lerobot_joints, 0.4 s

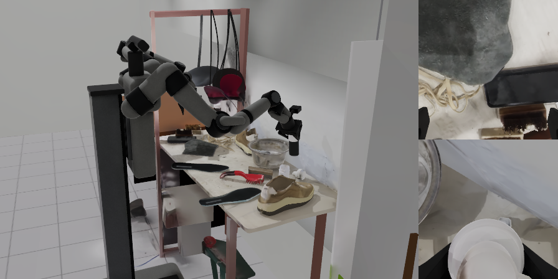R joints -38 16 -19 -84 7 67 -30, 645 -133 203, 52 27 -81, 54 -84 6, 46. L joints -23 104 -27 -116 -7 -23 -64, 357 406 200, 0 0 -100, -87 49 0, 89. Camera -363 -1632 837, 35 87 -34, 93 -37 0
{"right_j1.pos": -38.0, "right_j2.pos": 15.9, "right_j3.pos": -18.6, "right_j4.pos": -84.3, "right_j5.pos": 6.7, "right_j6.pos": 66.9, "right_j7.pos": -29.9, "right_grip.pos": 51, "left_j1.pos": -22.8, "left_j2.pos": 104.2, "left_j3.pos": -26.5, "left_j4.pos": -116.4, "left_j5.pos": -7.4, "left_j6.pos": -23.3, "left_j7.pos": -63.6, "left_grip.pos": 99}

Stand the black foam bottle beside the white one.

{"right_j1.pos": -34.2, "right_j2.pos": 11.5, "right_j3.pos": -10.2, "right_j4.pos": -75.3, "right_j5.pos": 5.6, "right_j6.pos": 70.4, "right_j7.pos": -21.9, "right_grip.pos": 0, "left_j1.pos": -22.8, "left_j2.pos": 104.2, "left_j3.pos": -26.5, "left_j4.pos": -116.4, "left_j5.pos": -7.4, "left_j6.pos": -23.3, "left_j7.pos": -63.6, "left_grip.pos": 99}
